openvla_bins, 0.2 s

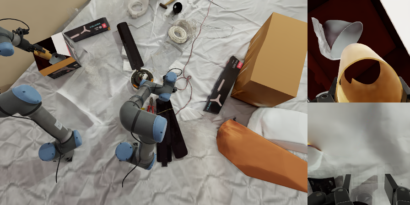R 119 -77 1376, 0 30 95, 100 -7 2, 44. L -859 -383 1238, 26 13 96, 96 0 -27, 67. Camera 1318, 0 -30 -95

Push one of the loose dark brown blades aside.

127 136 126 128 128 128 127 129 129 134 128 128 128 80
